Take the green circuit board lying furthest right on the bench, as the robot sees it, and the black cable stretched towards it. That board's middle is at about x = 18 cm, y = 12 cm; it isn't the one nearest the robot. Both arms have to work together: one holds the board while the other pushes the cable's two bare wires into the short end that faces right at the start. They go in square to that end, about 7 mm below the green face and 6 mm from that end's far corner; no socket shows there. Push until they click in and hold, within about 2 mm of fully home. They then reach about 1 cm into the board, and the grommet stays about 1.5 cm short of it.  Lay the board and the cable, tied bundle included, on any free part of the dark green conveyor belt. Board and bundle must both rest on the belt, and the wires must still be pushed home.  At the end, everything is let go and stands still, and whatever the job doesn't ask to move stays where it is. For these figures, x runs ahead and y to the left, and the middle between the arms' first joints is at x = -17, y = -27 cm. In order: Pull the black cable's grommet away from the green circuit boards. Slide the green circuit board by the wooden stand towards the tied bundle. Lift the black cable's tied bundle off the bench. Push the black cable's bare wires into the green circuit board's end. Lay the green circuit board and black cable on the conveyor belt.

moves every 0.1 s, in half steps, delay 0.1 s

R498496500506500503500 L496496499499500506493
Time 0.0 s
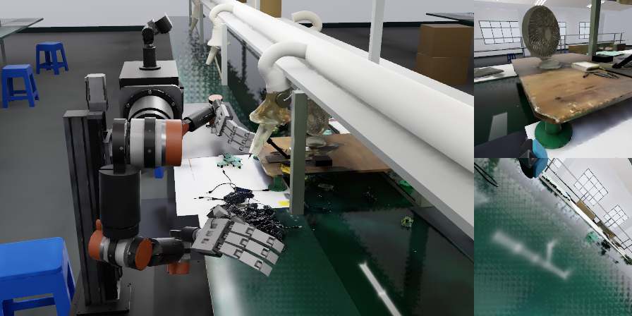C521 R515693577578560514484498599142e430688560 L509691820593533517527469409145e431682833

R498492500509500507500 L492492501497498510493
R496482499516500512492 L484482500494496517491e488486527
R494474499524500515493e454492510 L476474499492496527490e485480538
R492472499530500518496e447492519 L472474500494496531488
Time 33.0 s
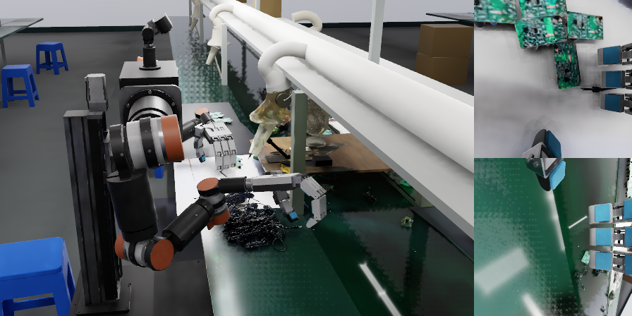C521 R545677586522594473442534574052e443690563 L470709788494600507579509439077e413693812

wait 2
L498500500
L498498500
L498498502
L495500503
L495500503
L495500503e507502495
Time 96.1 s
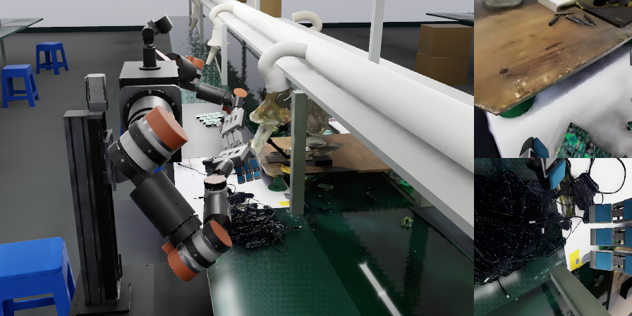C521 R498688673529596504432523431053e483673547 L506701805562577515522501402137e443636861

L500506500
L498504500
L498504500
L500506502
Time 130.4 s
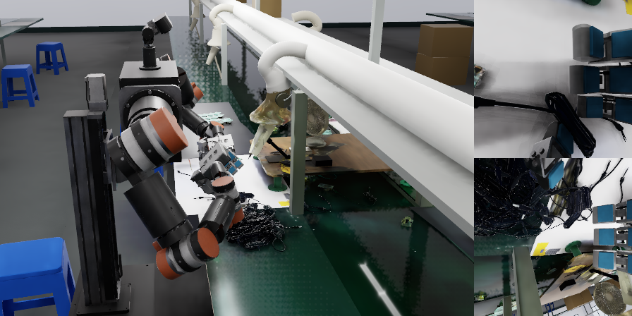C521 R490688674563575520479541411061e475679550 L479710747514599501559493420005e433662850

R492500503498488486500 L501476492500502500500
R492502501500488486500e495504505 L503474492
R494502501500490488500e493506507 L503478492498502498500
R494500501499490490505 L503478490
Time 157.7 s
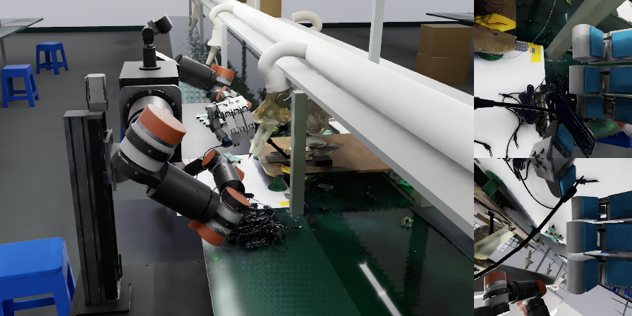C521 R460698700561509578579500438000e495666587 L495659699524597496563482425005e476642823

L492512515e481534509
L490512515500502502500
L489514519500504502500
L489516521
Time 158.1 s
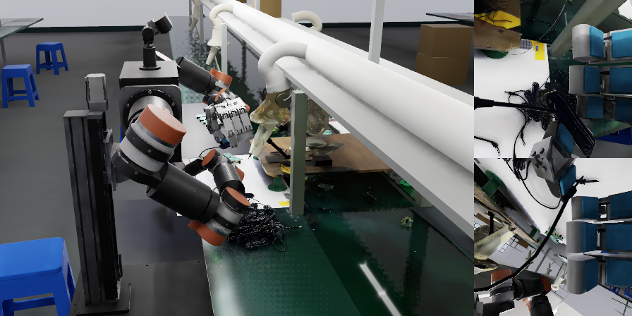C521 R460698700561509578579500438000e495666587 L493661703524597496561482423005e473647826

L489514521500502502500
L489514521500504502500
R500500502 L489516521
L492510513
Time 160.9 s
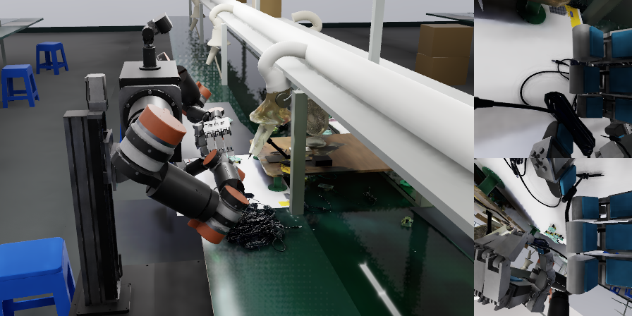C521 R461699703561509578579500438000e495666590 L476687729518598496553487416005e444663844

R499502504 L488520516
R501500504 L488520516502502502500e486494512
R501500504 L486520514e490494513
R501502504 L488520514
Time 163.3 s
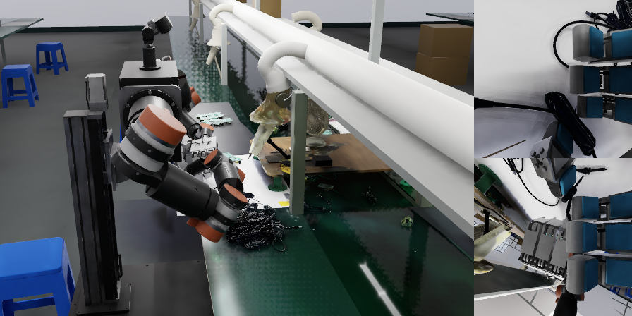C521 R462699706561509578579500438000e494666592 L462710739515599498550491414005e429665849

L496506501
L498506502500502500500
L498506500
L500506500
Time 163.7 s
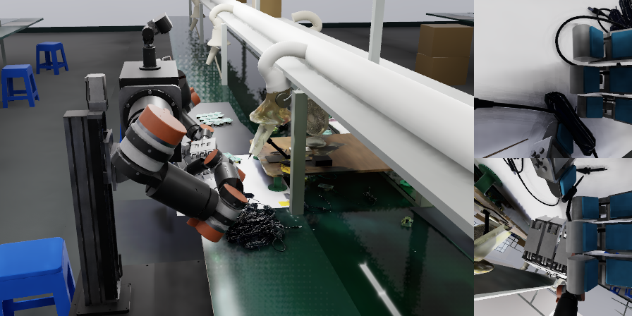C521 R462699706561509578579500438000e494666592 L461711739515599498549491413005e428665849

L498506500
L498504500
L498504500
L498504502
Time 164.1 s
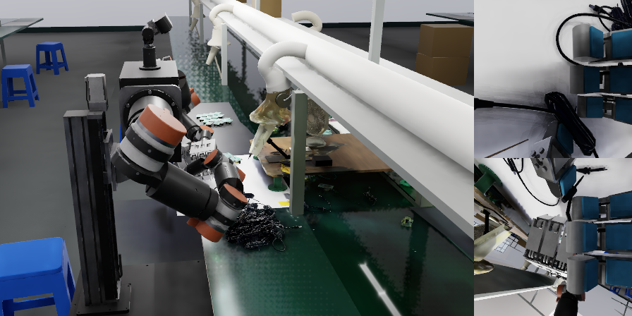C521 R462699706561509578579500438000e494666592 L460712739515599498549491413005e428666849

L498504502
L500504500e508494503
L500504500e510494503
L500504500
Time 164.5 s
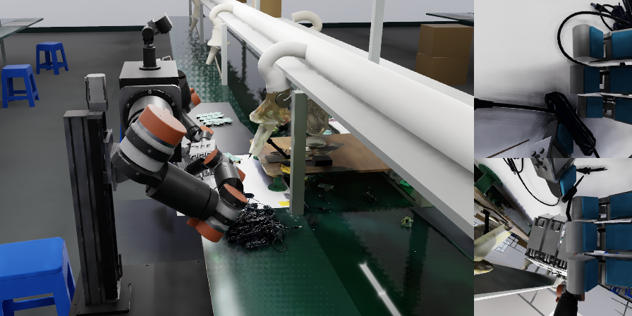C521 R462699706561509578579500438000e494666592 L460713739515599498549491413005e428665849

L500504500
L500504500
L500504500
hold
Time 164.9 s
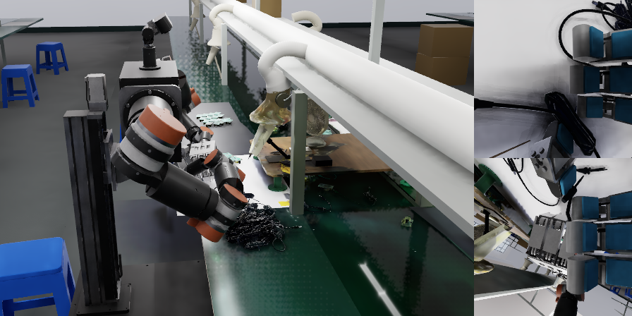C521 R462699706561509578579500438000e494666592 L460714739515599498549491413005e428665849

hold
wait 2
L500500500502500500506
L500500500502500500506
L500498500500500500512
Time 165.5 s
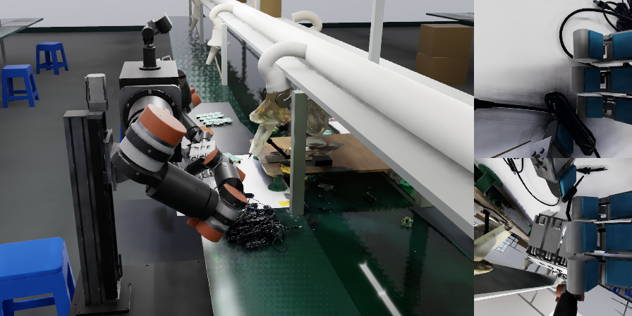C521 R462699706561509578579500438000e494666592 L460714739515599499549492413008e429665849

L500496500500500500512
L500490500500500500515
L500484502500500500512
L501470504500500500515
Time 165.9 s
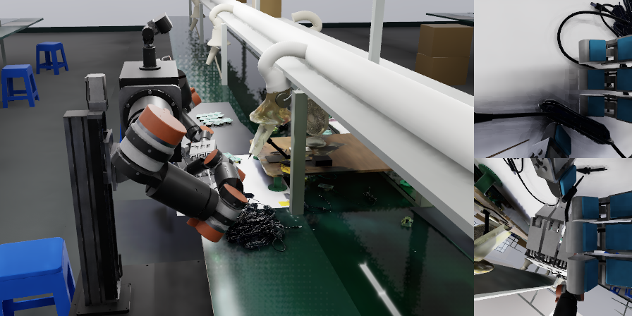C521 R462699706561509578579500438000e494666592 L460712739515599498549491413025e429664850

L503456506500500500510
L511454522502498500511
L517458535504498501507
L518474533502498500506
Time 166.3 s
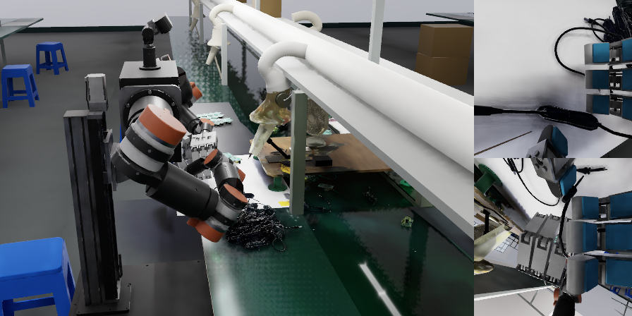C521 R462699706561509578579500438000e494666592 L462704742514599499550492414041e430660853

L516490528
L513496526502498500500
L513494524504496501500
L513494524
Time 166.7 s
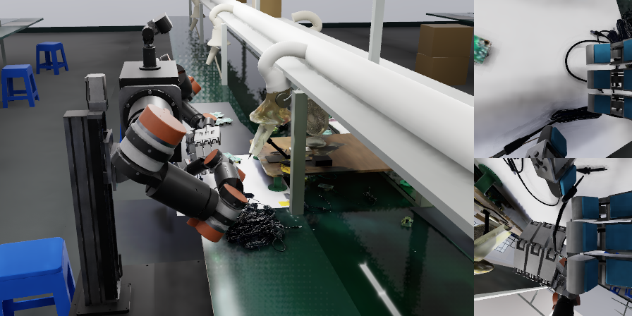C521 R462699706561509578579500438000e494666592 L464701748514599500550493414044e430655856

L513494526
L509496519502498502500
L510498517
L513498522502496500500
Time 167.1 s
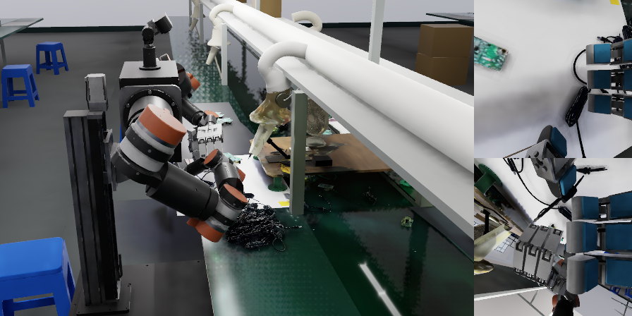C521 R462699706561509578579500438000e494666592 L467700753513599501552494415044e429652859

L515496524
L513496526502498500500
L513496526502496500500
L513496524
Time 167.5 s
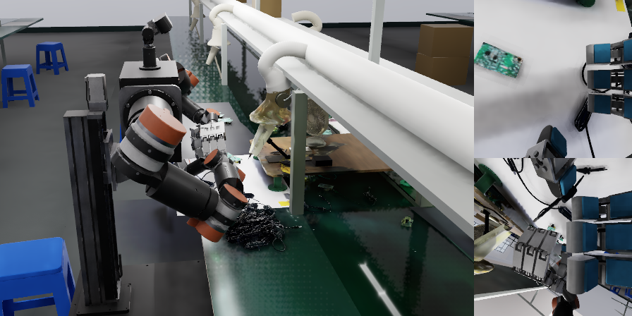C521 R462699706561509578579500438000e494666592 L470699758513599502554495416044e428649861

L511498522502498502500
L513500522502496502506
L513500524502492500505
L513502524502492500500
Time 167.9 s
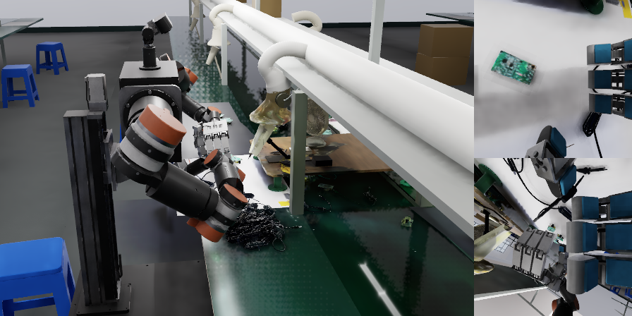C521 R462699706561509578579500438000e494666592 L472698763512599503556496417047e427647862

L513502524502494502500
L515502524502492500500
L515502524502492500500e483502504
L509502519e486506502
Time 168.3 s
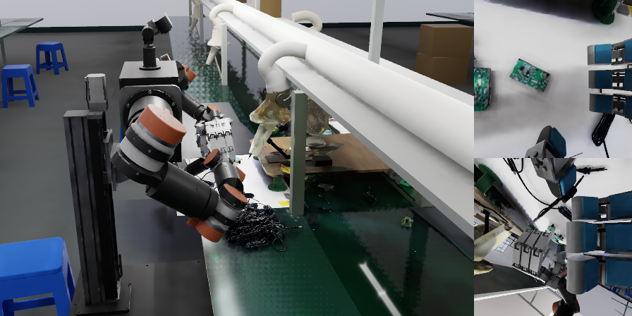C521 R462699706561509578579500438000e494666592 L476699768512599505561497421048e425644864

L512502518500494500500
L512502518500490500500
L510504517500492502500
L508504515500494502500
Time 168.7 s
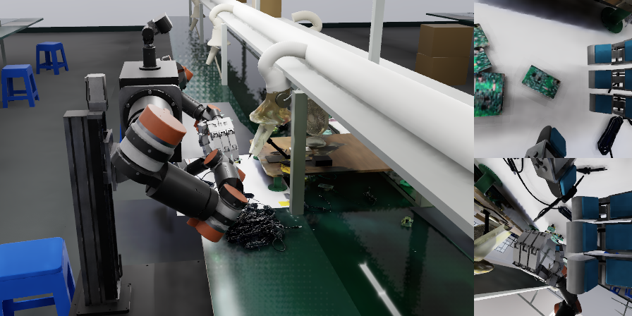C521 R462699706561509578579500438000e494666592 L478699772512599505565497424048e422645864

L508504513502494500500
L506502513502494500500e486508500
L507502511e486512498
L505504511500496500500
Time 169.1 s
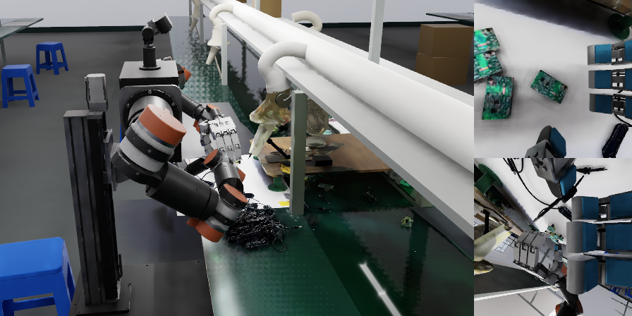C521 R462699706561509578579500438000e494666592 L480700774511599506568497426048e421645865

L505502509
L505502509500496502500
L505502507
L503502506500496500500
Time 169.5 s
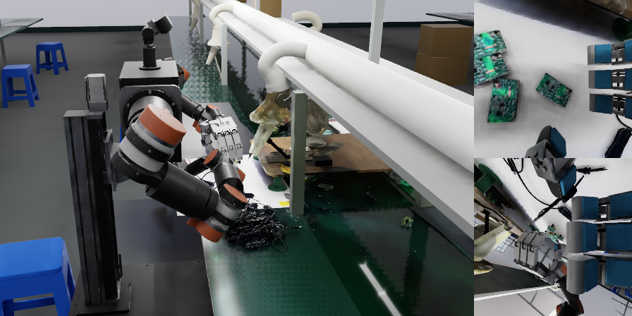C521 R462699706561509578579500438000e494666592 L481700776511599506569497428048e420645865

L503500506e488514496
L501500504e488518496
L503502505502498500500
L503502505
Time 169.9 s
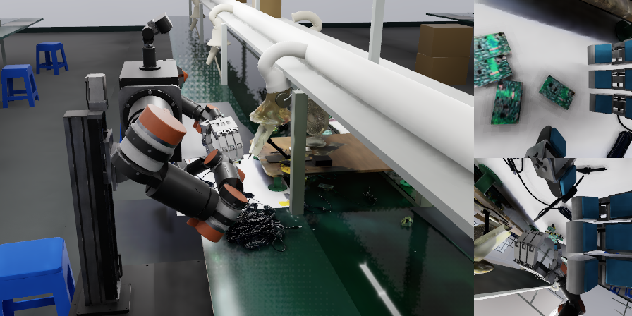C521 R462699706561509578579500438000e494666592 L482700778511599506571497429048e418647864

L503502505500498500500
L503500505
L501500504500498502500e490514497
L502502502e489518494
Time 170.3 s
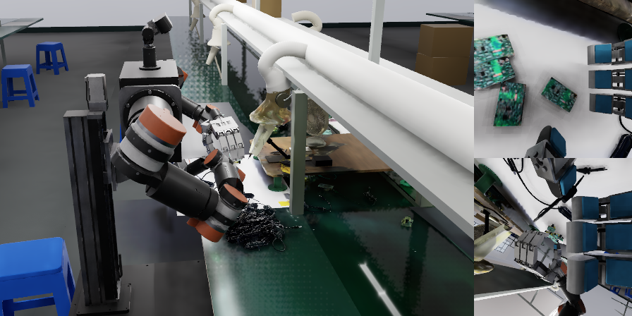C521 R462699706561509578579500438000e494666592 L482700779511599506572497430048e418647864

L502502502500496500500
L503500505
L501502504
L504500503e493516495
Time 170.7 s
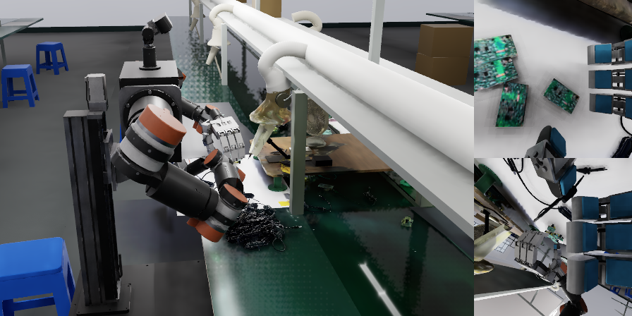C521 R462699706561509578579500438000e494666592 L483701780510599506573497432048e416649864

L504500503502498500500e489518492
L502502502
hold
hold
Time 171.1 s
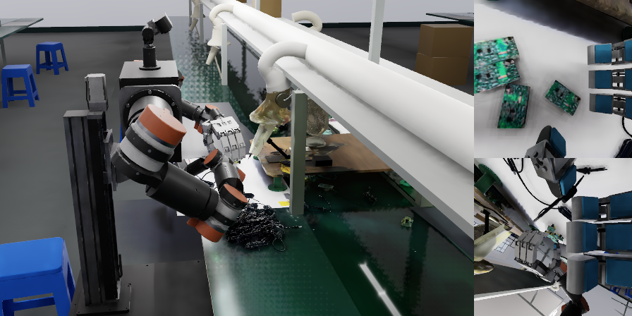C521 R462699706561509578579500438000e494666592 L483701780510599507573497432048e415651863

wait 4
L508504501498496500500
L514508502498492502500
L516510502498490502500
L516510500498490500500e488532484
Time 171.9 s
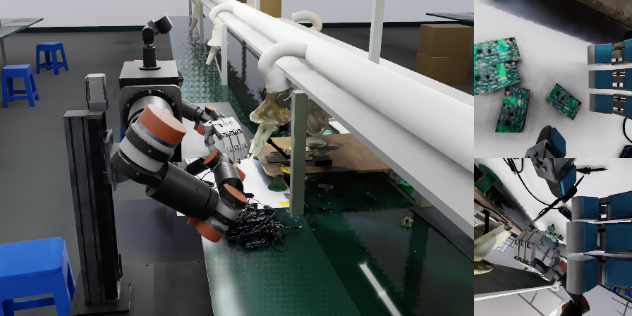C521 R462699706561509578579500438000e494666592 L485702780510599507576497435048e414653862

L514510500498492502500e487536480
L512510502498494502500
L512508502498494500500
L508510499
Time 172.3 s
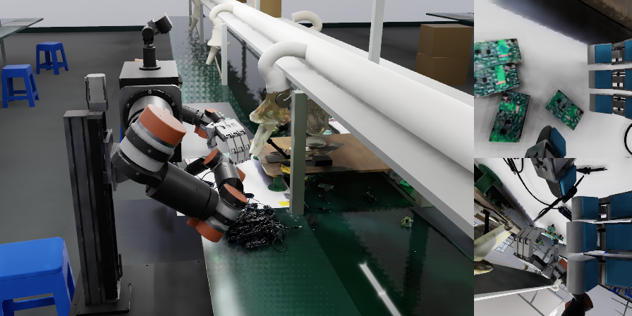C521 R462699706561509578579500438000e494666592 L488704781509599506580497440048e413658859

L506510499498496500500e492526483
L506508499e492526483
L504508501
L504508501
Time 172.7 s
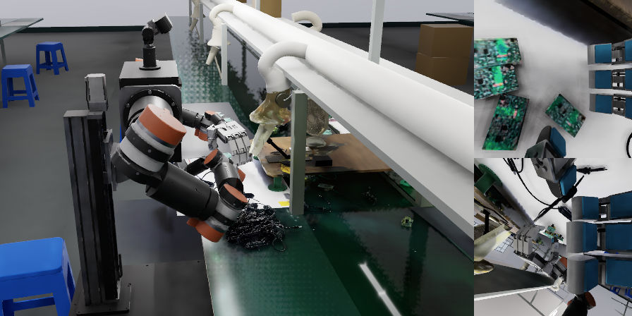C521 R462699706561509578579500438000e494666592 L489706780509599505581496442048e411662857

L504508499500498502500
L504504499
L502504500e496518487
L500506500e494520485
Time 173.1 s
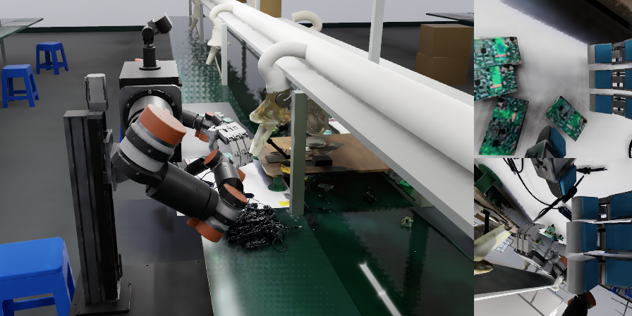C521 R462699706561509578579500438000e494666592 L490707780508600505581497442048e412663856

L502506500
L500504500
L500504500
L500506500
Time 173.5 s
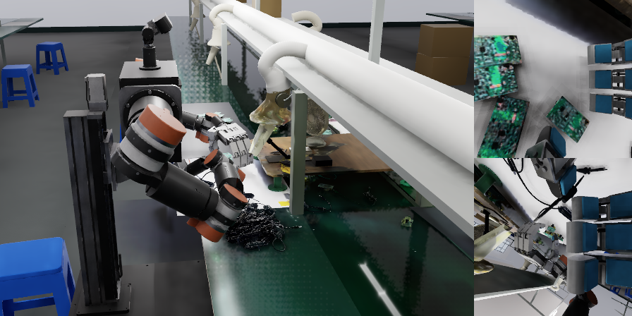C521 R462699706561509578579500438000e494666592 L490708780508600505582496442048e411665854

L500506500
L502504500
L502504500
L500504500
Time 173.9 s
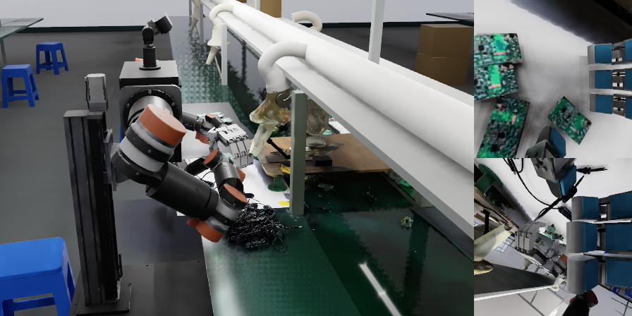C521 R462699706561509578579500438000e494666592 L490709780508600505582496442048e411666853

L500504500
L500506500e495510491
L500504500e495510491
hold
